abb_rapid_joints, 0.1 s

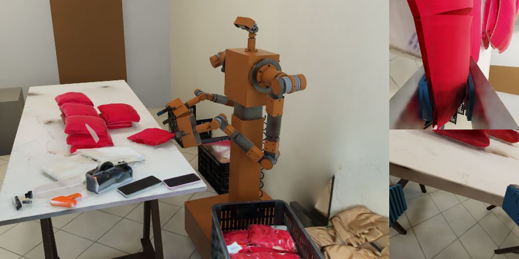R joints 70 -68 -81 -128 15 41 -6, 379 -397 11, 92 -1 -38, 10 -96 27, 88. L joints -85 -99 140 -122 -2 60 -72, 416 -44 27, 50 -77 -40, 14 -38 91, 18. Camera 950 1736 739, -32 -88 -34, -94 35 0
T_ROB_R: MoveAbsJ [70.0,-67.9,-80.9,-127.8,14.8,41.1,-6.3], vmax, fine, tool0;
T_ROB_R: g_MoveTo 88.0;
T_ROB_L: MoveAbsJ [-85.3,-99.2,140.4,-121.9,-2.3,60.4,-72.4], vmax, fine, tool0;
T_ROB_L: g_MoveTo 17.8;

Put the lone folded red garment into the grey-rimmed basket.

T_ROB_L: MoveAbsJ [-92.6,-97.7,141.5,-122.3,-4.8,66.2,-65.2], vmax, fine, tool0;
T_ROB_L: g_MoveTo 0.0;
